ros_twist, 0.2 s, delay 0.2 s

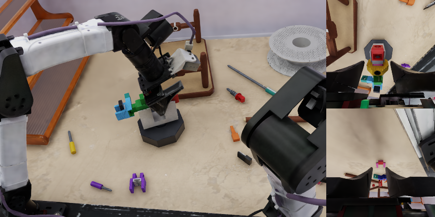R 143 -422 41, 0 1 -100, -70 71 1, 41. L 305 -14 123, 13 -31 -94, -93 -37 0, 85. Camera -250 -196 701, 65 21 -73, 14 -98 -16

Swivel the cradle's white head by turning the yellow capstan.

right_twist: {linear: {x: 0.000, y: 0.000, z: 0.000}, angular: {x: 0.00, y: 0.00, z: 0.00}}
right_gripper: {position: 0.040}
left_twist: {linear: {x: -0.001, y: 0.001, z: -0.002}, angular: {x: 0.00, y: 0.00, z: 0.00}}
left_gripper: {position: 0.085}
